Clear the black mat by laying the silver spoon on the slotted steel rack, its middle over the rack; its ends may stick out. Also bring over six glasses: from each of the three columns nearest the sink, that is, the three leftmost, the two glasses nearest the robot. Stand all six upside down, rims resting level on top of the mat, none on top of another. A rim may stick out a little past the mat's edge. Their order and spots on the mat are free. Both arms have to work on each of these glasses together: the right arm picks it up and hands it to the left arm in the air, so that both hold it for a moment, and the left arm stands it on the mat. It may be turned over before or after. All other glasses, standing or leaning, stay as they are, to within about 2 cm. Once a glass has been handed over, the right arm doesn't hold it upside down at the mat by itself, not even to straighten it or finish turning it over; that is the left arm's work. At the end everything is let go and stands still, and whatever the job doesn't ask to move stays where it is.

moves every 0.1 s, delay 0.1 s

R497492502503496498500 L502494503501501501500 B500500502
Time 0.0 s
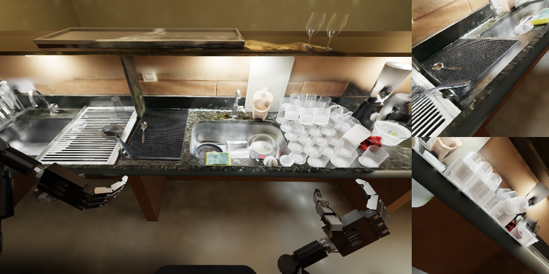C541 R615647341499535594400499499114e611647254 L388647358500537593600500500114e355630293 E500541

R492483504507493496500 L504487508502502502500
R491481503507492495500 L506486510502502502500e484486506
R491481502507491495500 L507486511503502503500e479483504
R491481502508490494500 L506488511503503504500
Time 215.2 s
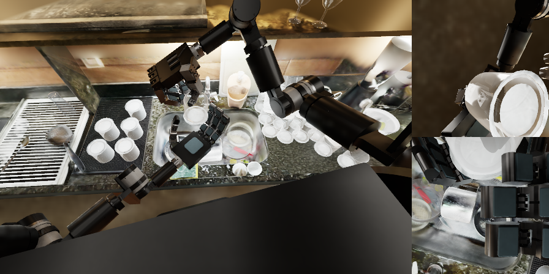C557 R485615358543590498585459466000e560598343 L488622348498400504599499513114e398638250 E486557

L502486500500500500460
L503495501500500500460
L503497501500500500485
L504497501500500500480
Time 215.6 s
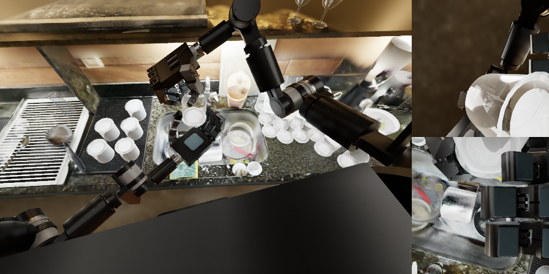C557 R485615358543590498585459466000e560598342 L489617348498400504599499513067e396637252 E486557

L504497500
L504497501
L502498501
hold
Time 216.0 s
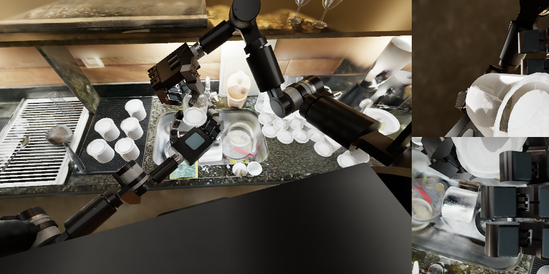C557 R485616358544590499584458466000e560598343 L490617349498400505599499513057e397637253 E486557

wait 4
R500500500500500500533
R501499500500500500533
R500499500500500500511
hold
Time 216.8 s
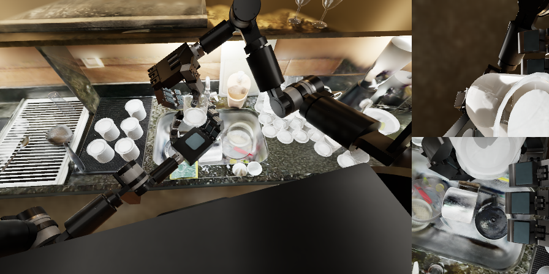C557 R485615358544590498584458466035e560598343 L490617349499400505599500514057e397637253 E486557

R500494500 L500506499
R501488500 L500512500
R500487500e491491498 L500513500
R500487500e489491497 L500513500
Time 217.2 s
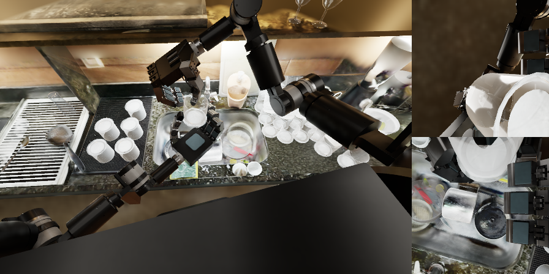C557 R485612358543590498584458466034e559596343 L490620349499400504599499514057e398637252 E486557

R500486500 L501513500
R500486500 L501512500
R504491499 L495507502505498505500
R509495498e494500494 L489502505510496510500
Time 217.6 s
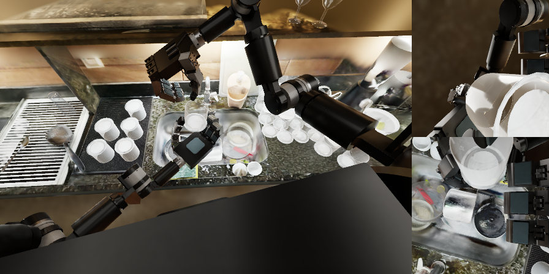C557 R485606357543590498585459466034e554593341 L490626349500400503599501514057e401637250 E486557

R508498499e495500495 L491502504507496508500
R508499498 L491501504507496508500
R510497498 L489501505509496511500
R508498499 L491501504507497508500
